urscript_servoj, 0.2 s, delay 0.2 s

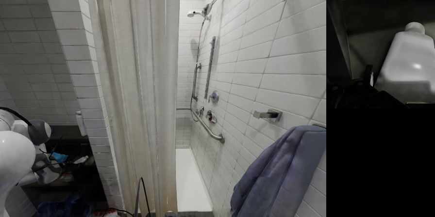R joints 51 91 2 -63 -105 132 -33, 525 478 205, 84 -7 -53, -8 -100 1, 87. Camera -20 -362 945, 93 15 -34, 16 -99 0
servoj([0.8984, 1.5866, 0.0287, -1.0994, -1.8245, 2.2962, -0.5681])
rq_move(1)

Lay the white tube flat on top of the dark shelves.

servoj([0.8935, 1.6090, 0.0251, -1.0690, -1.8443, 2.3062, -0.5670])
rq_move(0)
